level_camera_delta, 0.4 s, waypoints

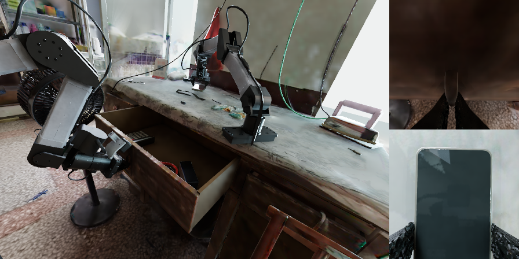R 62 203 1059, 7 91 41, 99 -1 -16, 76. L -202 422 475, 53 57 64, 77 0 -64, 9. Camera 498, 7 44 89, 99 -15 0

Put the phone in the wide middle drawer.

R463463447500491500459 L500500500500500500491
